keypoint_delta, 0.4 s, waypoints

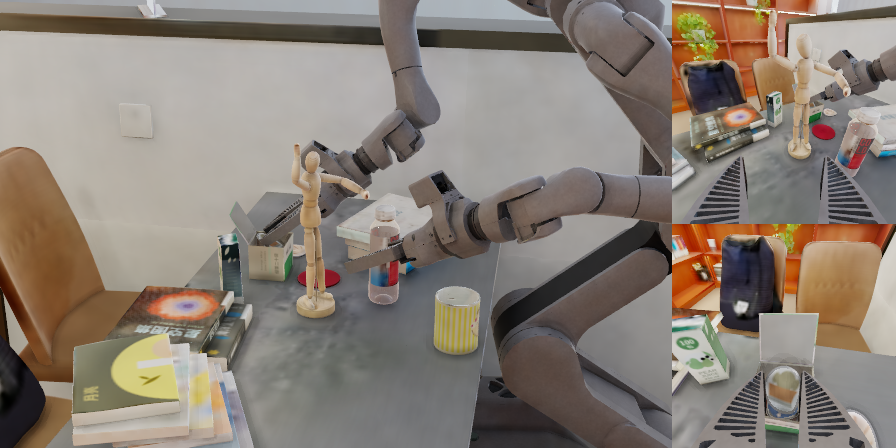R -135 758 1804, -77 64 3, 4 0 100, 47. L 63 660 1472, -63 50 59, 68 -1 73, 99. Camera 845, 0 38 93, 100 0 0

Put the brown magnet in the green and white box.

R500500500500500486500500513 L500500500503500503497500497
